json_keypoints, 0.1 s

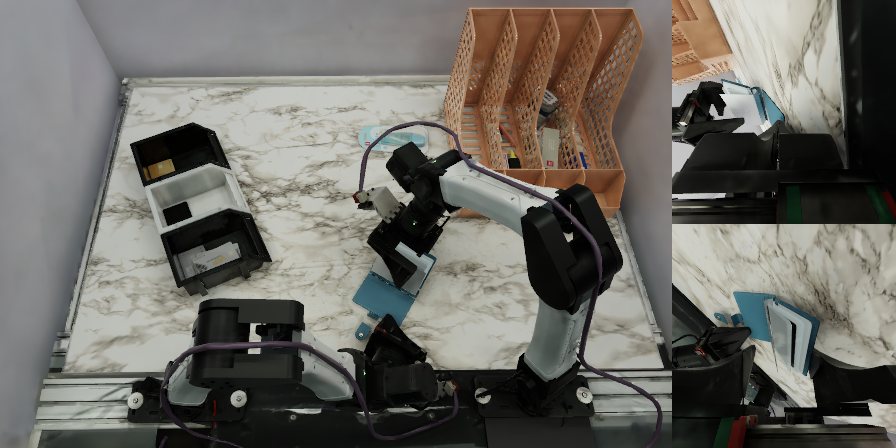R 237 -96 52, -17 34 -93, 78 -53 -33, 81. L 139 -64 11, 73 -43 -53, -45 29 -85, 0. Camera -170 43 955, 49 0 -87, -1 -100 0
{"right": {"points": [257.2, -136.4, 163.7, 197.5, -69.3, 69.3, 276.7, -122.5, 35.6]}, "left": {"points": [52.1, -11.4, 74.8, 134.7, -60.7, 2.4, 143.7, -66.4, 19.4]}}

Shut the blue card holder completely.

{"right": {"points": [262.9, -140.0, 159.6, 207.7, -76.9, 60.2, 287.8, -129.9, 32.4]}, "left": {"points": [52.7, -10.6, 74.4, 133.4, -59.7, -0.2, 142.7, -65.8, 16.5]}}
